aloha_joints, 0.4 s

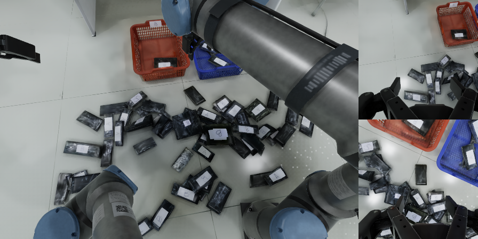R joints -55 -103 -84 -83 90 0, 552 -74 281, 0 0 -100, 57 -82 0, 76. L joints -45 -53 -110 -85 71 40, 369 368 442, 48 3 -87, 2 -100 -2, 88. Camera 75 1 753, 42 0 -91, 0 -100 1
[-0.780, -0.919, -1.921, -1.479, 1.241, 0.696, 1.00, -0.956, -1.800, -1.464, -1.449, 1.578, 0.000, 0.87]

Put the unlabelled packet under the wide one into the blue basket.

[-0.780, -0.919, -1.921, -1.479, 1.241, 0.696, 1.00, -0.956, -1.937, -1.691, -1.085, 1.577, 0.000, 0.87]
